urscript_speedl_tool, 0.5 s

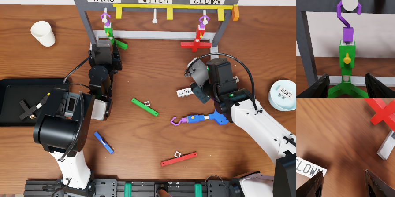R 177 788 352, -18 77 61, 74 -30 61, 47. L -139 740 468, 3 3 100, 100 -3 -2, 44. Camera 892, 0 94 34, 100 0 0

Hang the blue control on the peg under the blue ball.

speedl(in_tool([-0.043, -0.061, -0.021, 0.33, -0.36, -0.49]), a=5) # right
rq_move(107) # right
speedl(in_tool([0.000, 0.000, 0.000, 0.00, 0.00, 0.00]), a=5) # left
rq_move(130) # left
